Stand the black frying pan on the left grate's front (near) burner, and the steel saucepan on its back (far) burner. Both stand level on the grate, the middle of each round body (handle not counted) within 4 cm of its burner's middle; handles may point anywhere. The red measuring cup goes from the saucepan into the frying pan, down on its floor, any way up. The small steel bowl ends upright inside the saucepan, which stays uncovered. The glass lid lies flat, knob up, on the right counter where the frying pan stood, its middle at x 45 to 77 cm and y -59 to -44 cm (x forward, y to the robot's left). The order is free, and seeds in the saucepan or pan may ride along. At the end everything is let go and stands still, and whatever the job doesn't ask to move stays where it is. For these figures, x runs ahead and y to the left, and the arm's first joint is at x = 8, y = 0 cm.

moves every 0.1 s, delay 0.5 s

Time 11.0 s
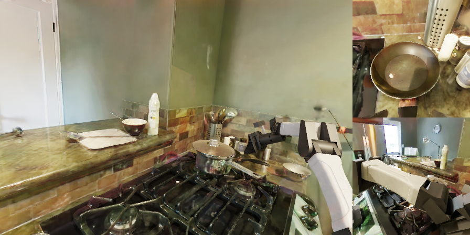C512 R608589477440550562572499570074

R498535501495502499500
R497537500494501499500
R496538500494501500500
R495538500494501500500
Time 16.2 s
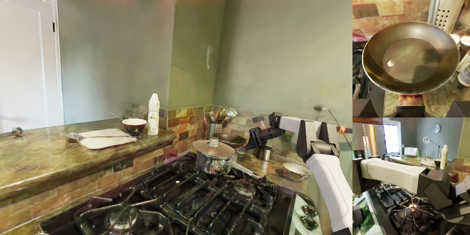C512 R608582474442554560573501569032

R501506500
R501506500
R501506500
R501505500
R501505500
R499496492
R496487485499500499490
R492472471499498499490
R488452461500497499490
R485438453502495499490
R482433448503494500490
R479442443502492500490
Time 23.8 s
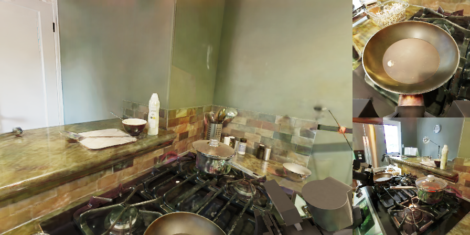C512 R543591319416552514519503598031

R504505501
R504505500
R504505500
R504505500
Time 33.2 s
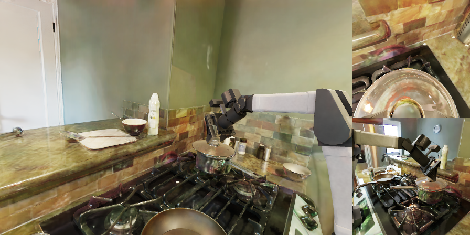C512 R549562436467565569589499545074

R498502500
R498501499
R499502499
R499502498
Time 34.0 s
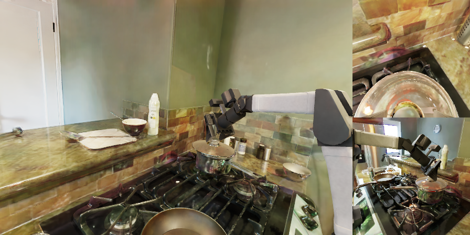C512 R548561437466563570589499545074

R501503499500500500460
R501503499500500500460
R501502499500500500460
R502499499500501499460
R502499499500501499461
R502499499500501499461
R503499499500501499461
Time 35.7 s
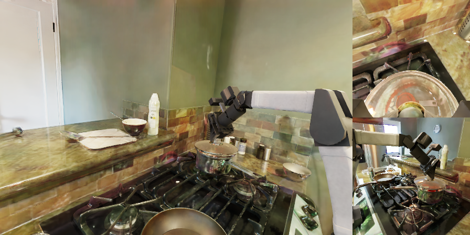C512 R549559434468569565589499545039

R495472508508499505490
R495478507507499504490
R496486505505499503490
R498491502503500502490
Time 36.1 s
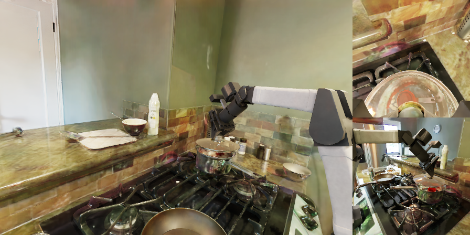C512 R550557433468570564589499545039

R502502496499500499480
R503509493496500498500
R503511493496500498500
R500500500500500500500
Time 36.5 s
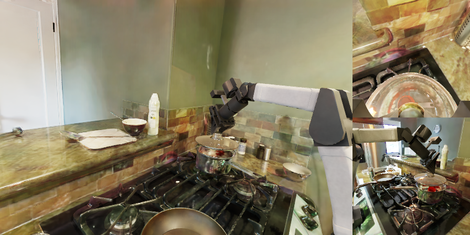C512 R549551436466565568589499545030

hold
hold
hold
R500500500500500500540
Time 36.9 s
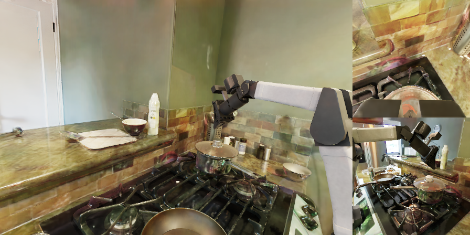C512 R548547437465560572589499545000

R500500500500500500540
R500500500500500500540
R500500500500500500540
R500500500500500500527
R500500500500500500516
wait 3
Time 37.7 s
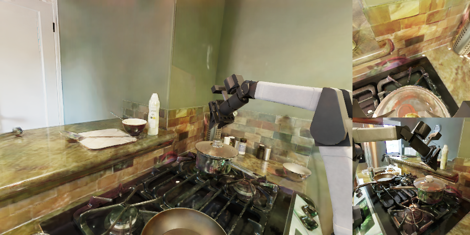C512 R548547437465560571589499545052

R505507493499500499500
R510514486498501499500
R514522482497501498500
R513524485497501499500
R509518494
R505517502
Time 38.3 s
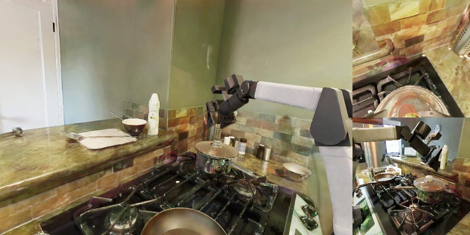C512 R548547437465560572589499545074

R501516507
R500516508
R500515507
R500513507500501500500
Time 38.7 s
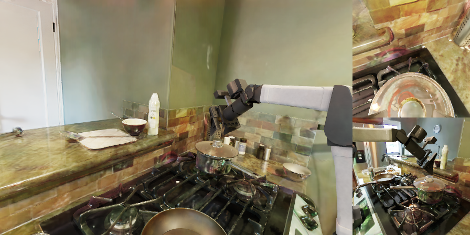C512 R552553430466564569589499545074

R500513507
R499514508
R499518508
R499520508
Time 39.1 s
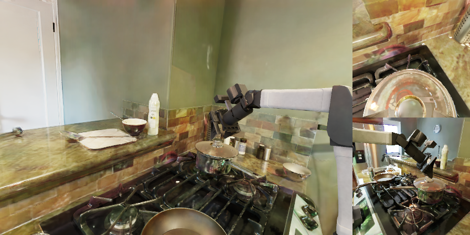C512 R552557431466564569590499544074

R500521507497501499500
R500523505497501498500
R500523505496501498500
R501524504496501498500
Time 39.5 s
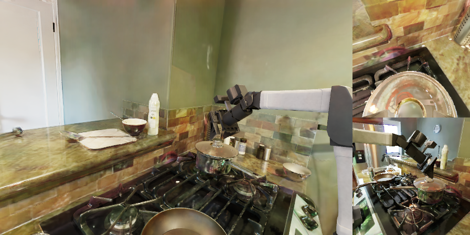C512 R551557432466562571590499544074

R501523504496500498500
R501523504496500498500
R501521503496501498500
R502515502497501498500
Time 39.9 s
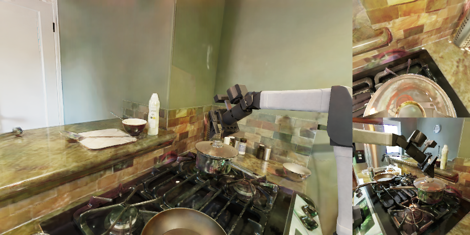C512 R551556433465560572590499544074

R501505501
R501498500
R501496500
R501496500
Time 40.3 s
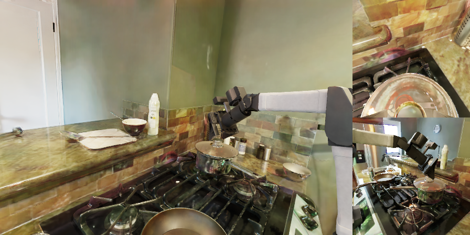C512 R551560433466562571590499544074

R501496500
R501496500
R501496500
R500496500
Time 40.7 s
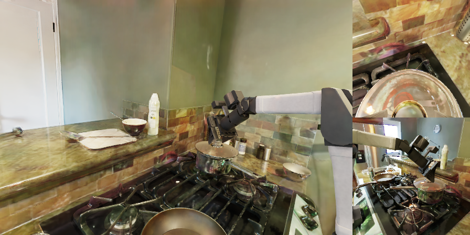C512 R551563434467564569590499544074

R500497500
R500497500
R500497500
R500497500500500501460
R500497500500500501460
R500497500500500501460
R500497500500500500460
R500497500500500500460
R500497500500500500460
R500487500
R500477500
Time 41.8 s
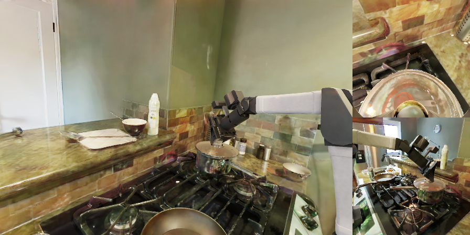C512 R551563434467564569590499544053

R500463500
R499451502504500502490
R498460503505500503490
R498476503504500502490
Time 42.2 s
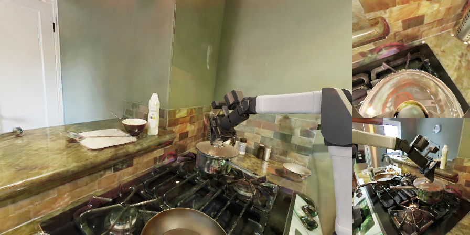C512 R551563433467565569590499544053

R498492502
R498496502
R496493505503500502490
R495491507505499503490
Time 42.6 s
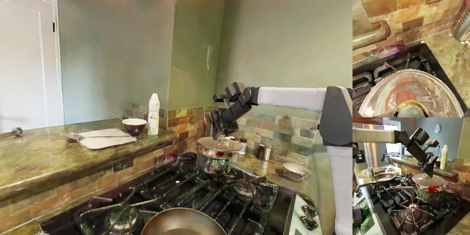C512 R552554432468566568590499544053

R495490508505500503490
R495491508505500503490
R495491507504500502490
R496493505503500502490
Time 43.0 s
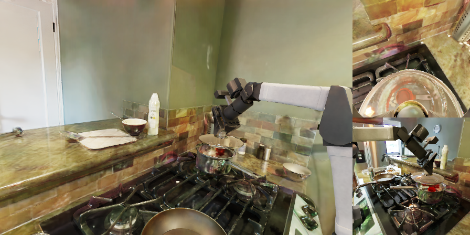C512 R553552431468567567590499544053

R497495503
R498498502
hold
hold
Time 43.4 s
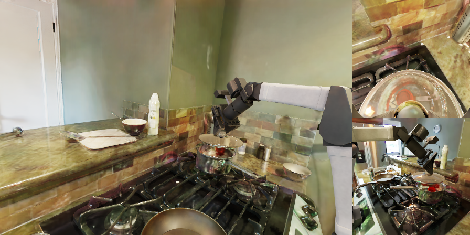C512 R553551431468566568590499544053

hold
R511500508500501500490
R524501517500502500490
R529501520
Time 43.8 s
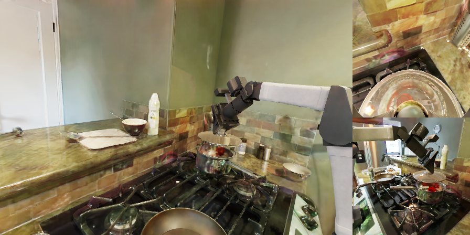C512 R552550433467564569590499544053

R535502523500504499490
R535502523500504498490
R533502523499503498490
R533504523498503499490
R535507521497504498490
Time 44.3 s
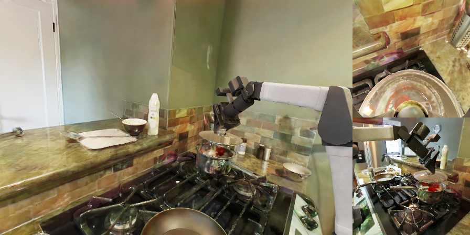C512 R555549436467563570591500542053

R536510519496504498490
R536514517496504498490
R535516518496504498490
R534517518495505498490
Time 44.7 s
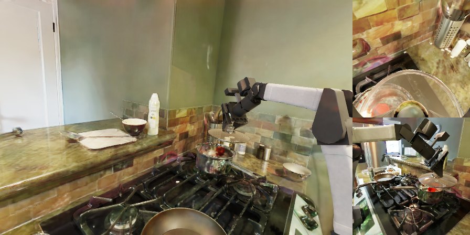C512 R567549445473562574594500534053

R532519521496505499490
R530521520496505499490
R530524519496505499490
R528527520496505499490
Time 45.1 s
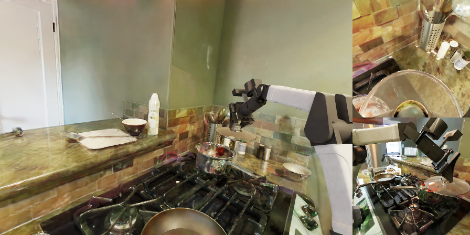C512 R579550454479561576596499527053

R526529520497505499490
R525530520497505499490
R523531521498506499490
R523530523500507499490
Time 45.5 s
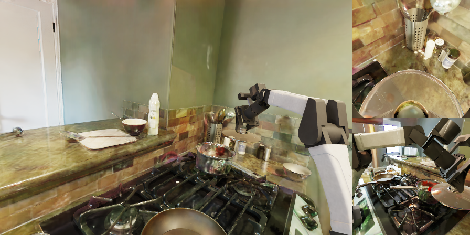C512 R590554463486562577598499519053

R522530522501507499490
R521531522501507500490
R521532522501507500490
R520532522502507500490
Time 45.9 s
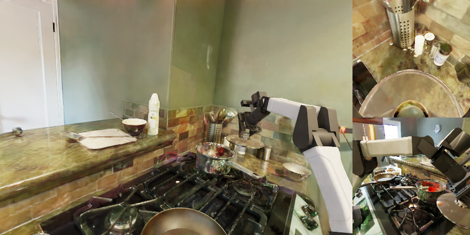C512 R598564470490565576599500513053

R517534519502506499490
R514533515502505499490
R511531512502505499490
R509529509501504500490
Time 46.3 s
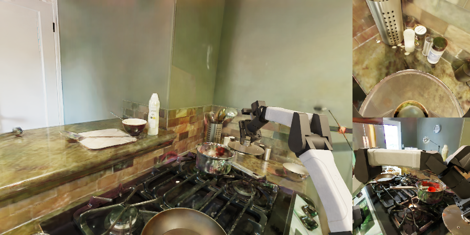C512 R604576477495566575600499507053

R508524504499503500490
R507524501
R506523498
R505523497
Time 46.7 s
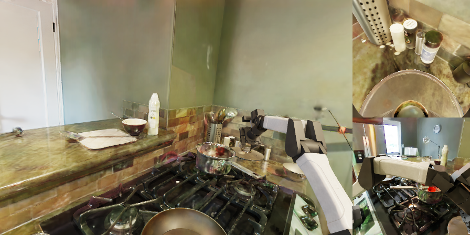C512 R608586482499565576600499502053

R505523496
R504522496
R504518496
R504516497
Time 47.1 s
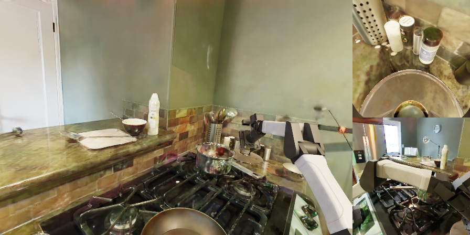C512 R609591485500563577600499500053

R505518497
R505519495
R504518495497501499490
R504516494497501499490
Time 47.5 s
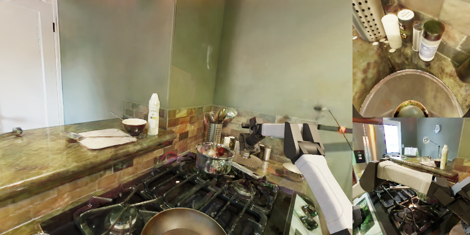C512 R609595485500564577600499500053

R505514494497501499490
R504513495497501499490
R504512494497501499490
R504512494497501499490
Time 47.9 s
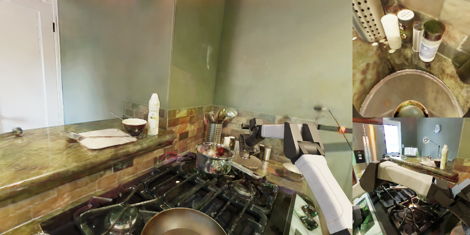C512 R609597485500563578600499500053

R504511495497501499490
R503507495
R503501498
R502501498
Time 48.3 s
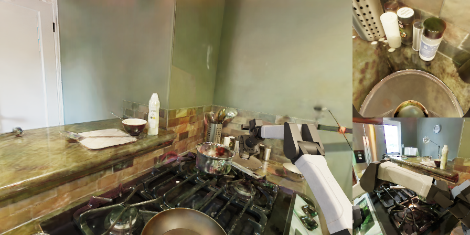C512 R609598485501563578600499500053

hold
hold
hold
hold
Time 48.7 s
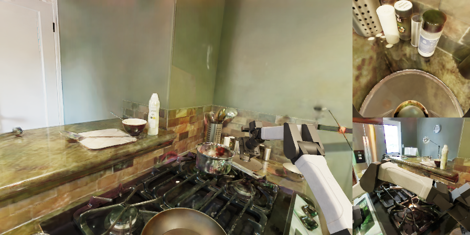C512 R610600484502564577600499499053

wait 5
R499499499500500500514
R499499499500500500514
R499499499500500500514
R499500498
R499502496
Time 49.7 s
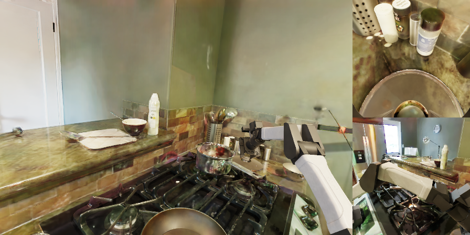C512 R610601484502565576600499498053

R499502496
R499502496
R498483493
R498464490
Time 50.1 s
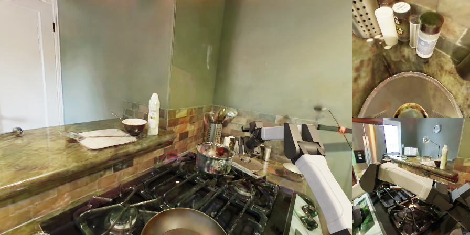C512 R610600485502563578600498498067

R494452486498496501500
R490444486499493502500
R483449481499488502500
R476460477497484503500
R471474471494481503500
R468484469492479503500
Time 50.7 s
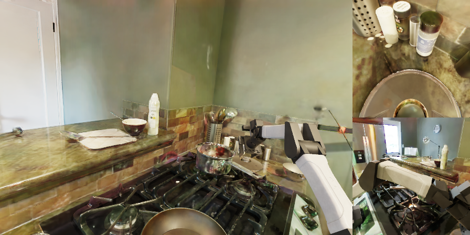C512 R610597483502565576600498498067

R464490467491478502500
R460491465491478502500
R457491464492478502500
R456490463492478502500
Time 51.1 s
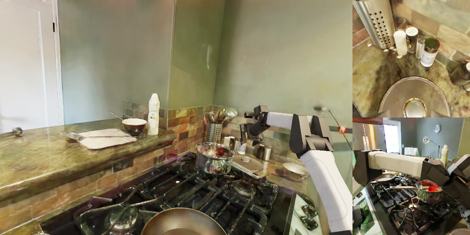C512 R608577479495562578600500507067

R458491463492479502500
R460495463492480501500
R460497462492480501500
R460498462492480501500
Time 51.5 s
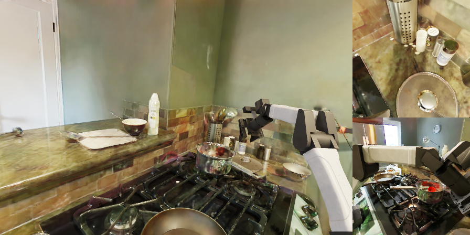C512 R600570471480566573597502525067

R459499461492479501500
R459501462492479501500
R460502461491478500500
R462503463491479500500
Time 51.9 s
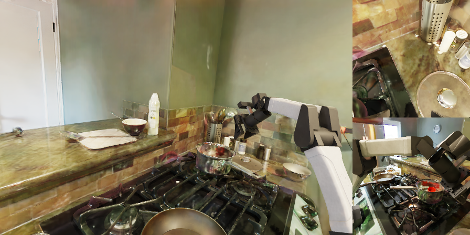C512 R588564462466568565591505542067

R471502472493483500500
R475502477495486500500
R479505481495489500500
R481506482495490500500
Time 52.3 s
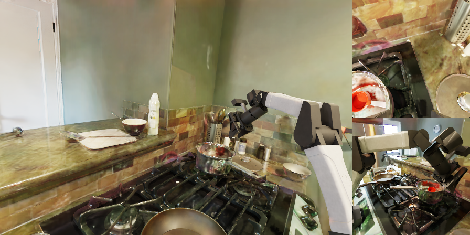C512 R577561453455570555581507558067

R481505484495491500500
R483503486496492500500
R485502489497493501500
R486504491497494501500
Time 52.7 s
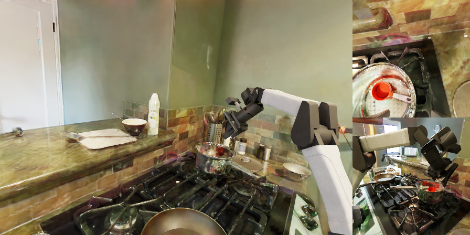C512 R569560445447573544571509570067

R487505491497494501500
R487505491497494500500
R487504491497494500500
R489504493497495501500
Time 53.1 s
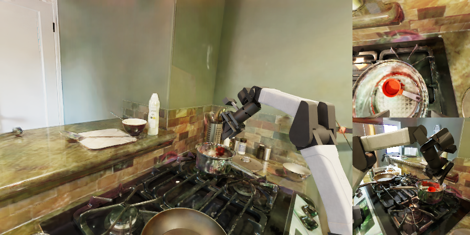C512 R564560441445574538566511574067

R491504496498496501500
R494505498498497501500
R494506498498498501500
R494506498498498501500
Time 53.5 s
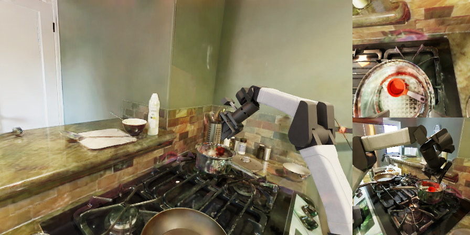C512 R562560439444575536563511577067

R494506498497498501500
R495506498498498500500
R496506499
R497507501
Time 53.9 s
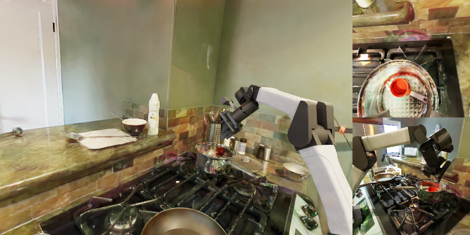C512 R561559438443575534562511578067

R499506502
R500506502
R501506502
R501505501
R501503501
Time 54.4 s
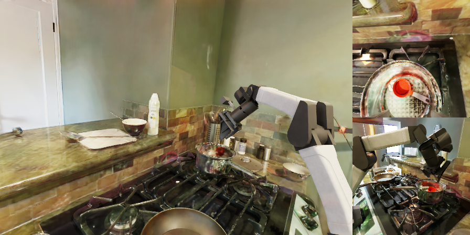C512 R560559438442574533560512579067

hold
hold
hold
R487501496498499502465
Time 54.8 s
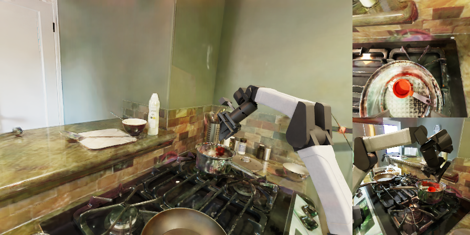C512 R560560438442575532560513579067

R474501491497498503465
R461502487496497504479
R454501484495497505500
R457508487496498505500
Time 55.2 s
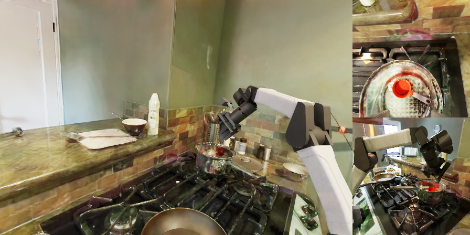C512 R560560438442575532560513579067

R463515492496499504500
R477528499497501502500
R488535503
R495527505
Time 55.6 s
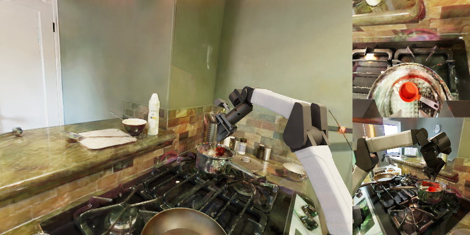C512 R553562435440575528557516580030

R497518507503502500500
R496506512507502501500
R496509511506502501500
R498508507505502500500
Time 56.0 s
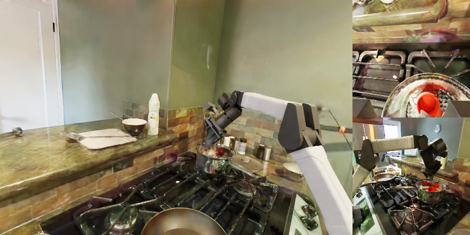C512 R542569431438576521554522581032

R498506506504502500500
R498504506505502500500
R498503506504502500500
R499504505504502500500
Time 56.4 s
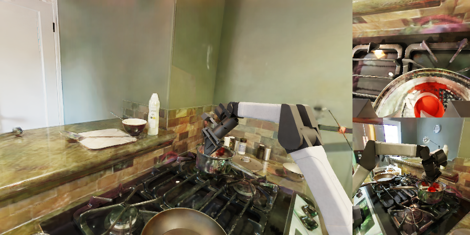C512 R542579431439577518555524580032

R498501505504502500500
R499503504503502500500
R499502503503502499500
R498503503503501499500
